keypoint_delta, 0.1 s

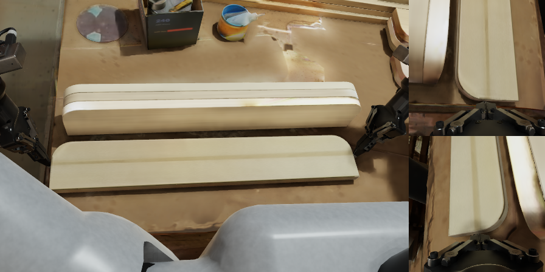R 437 725 368, -43 77 -48, -7 50 87, 0. L -191 725 307, 42 87 -27, 11 -34 -93, 0. Camera 741, 13 87 47, 99 -15 0

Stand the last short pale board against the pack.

R492483492495503511494501512 L513485493503502515504500515
